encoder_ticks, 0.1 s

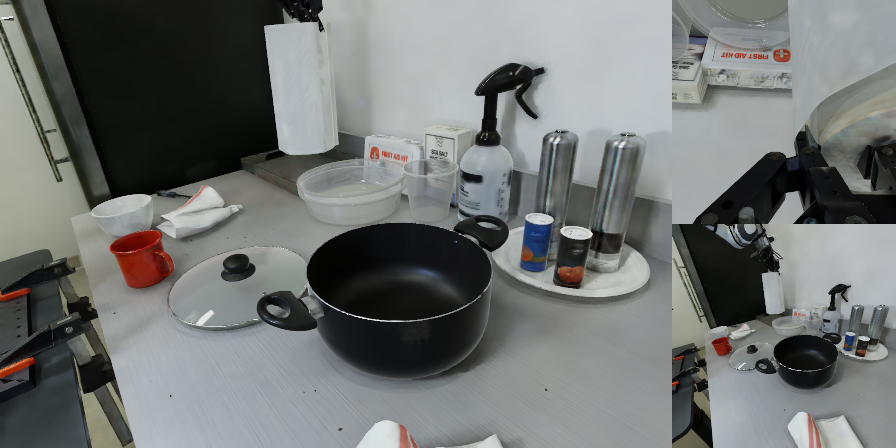R joints 14 29 -6 -82 1 139 6, 805 132 400, 46 6 -89, -6 100 3, 29. Camera 257 -673 390, 51 74 -43, 79 -60 -10
2211,2381,1981,1115,2054,3630,2114,29

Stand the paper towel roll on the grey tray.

2249,2532,1986,1342,2031,3555,2140,0
